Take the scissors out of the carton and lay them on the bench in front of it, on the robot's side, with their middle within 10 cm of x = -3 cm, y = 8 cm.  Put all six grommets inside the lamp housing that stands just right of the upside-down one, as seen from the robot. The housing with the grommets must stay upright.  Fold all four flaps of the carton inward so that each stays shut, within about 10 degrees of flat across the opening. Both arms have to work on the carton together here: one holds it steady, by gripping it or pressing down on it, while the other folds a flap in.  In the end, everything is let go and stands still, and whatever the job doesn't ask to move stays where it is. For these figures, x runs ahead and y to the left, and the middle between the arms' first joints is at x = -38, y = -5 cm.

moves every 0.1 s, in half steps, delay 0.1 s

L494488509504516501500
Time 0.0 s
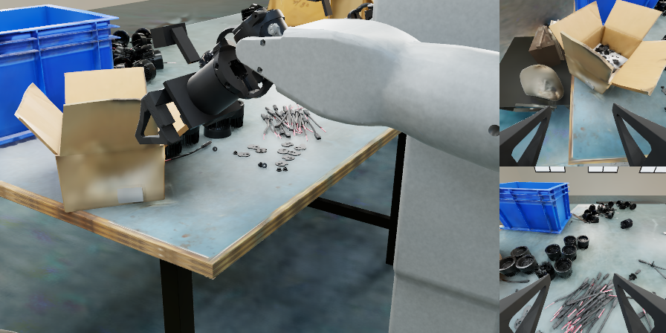C523 R518567552423533554557500582089e646560456 L468571437435561546558501581089e592552352

L491474518508530502500
L483466516507536506495
L481464516506536508495
L486468521505540505495
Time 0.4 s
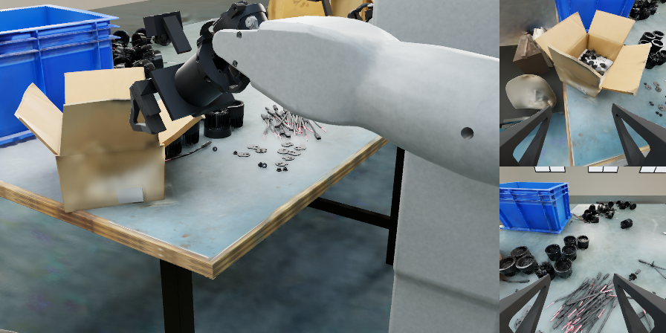C523 R518567552423533554557500582089e646560456 L467566441446558561573496568086e583552345

L486468521502538507500e394486423
L480468520502538509500e386480428
L486470523500542506500e381476434
L480476522498542508495e374474443
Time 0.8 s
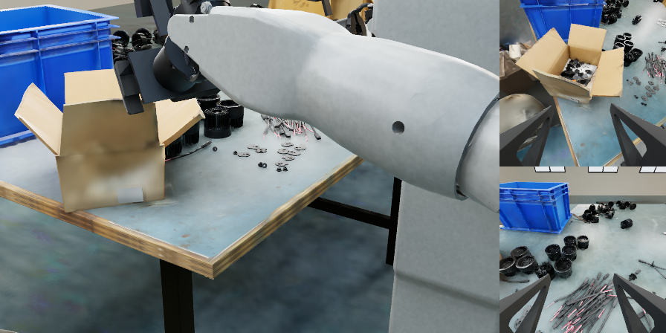C523 R518567552423533554557500582089e646560456 L464560446464554576589496544083e561549331

L477478525498542510495e370470450
L477484527494542509500e366466460
L474488528492542508500e361464469
L475492533489542510500e361460479
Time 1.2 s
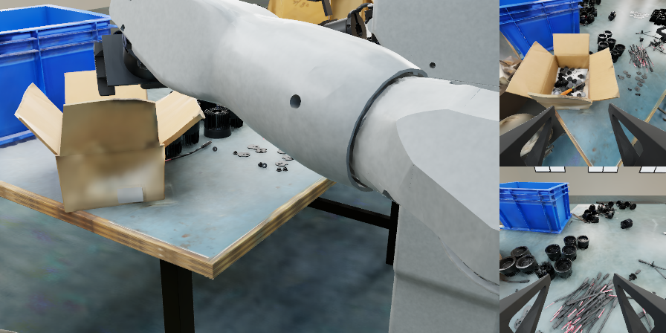C523 R518567552423533554557500582089e646560456 L460557449480554582597500523078e541545324

L471496532489540510500e362458490
L467498531485538511493
L466498528482536512493
L467496531481538512495e373456519
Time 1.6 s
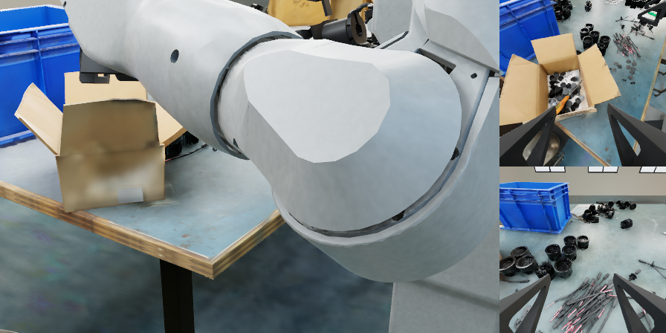C523 R518567552423533554557500582089e646560456 L457557455500560580600504497072e518538323

L465498532479538511500e374458532
L462500534474538512500e371456543
L458500537469540515500e366456557
L455500538463542515495e362454570
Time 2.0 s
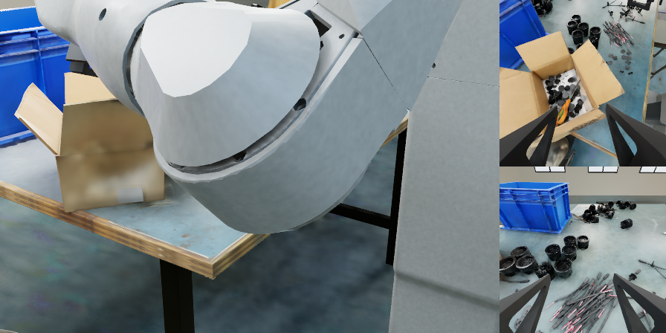C523 R518567552423533554557500582089e646560456 L454558460511567573598506480070e502534327

L450500541457544516495e358454586
L448504542450544518495e355452599
L443510543444542519500e351450613
L442516541435540519500e352448625
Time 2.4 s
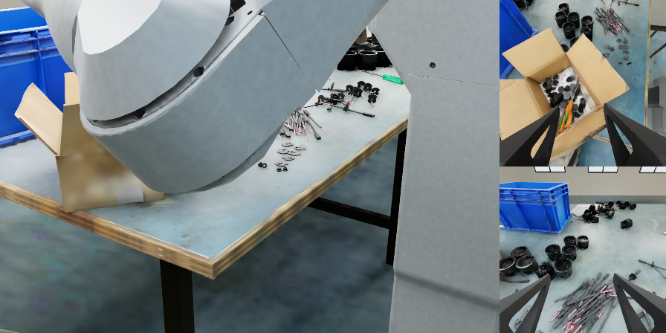C523 R518567552423533554557500582089e646560456 L452559465518575564594507466063e490531334

L441522538429540521500e352444636
L441532537420536521495e354442644
L442540533414532521495e356436651
L445544531412526521495e362434653
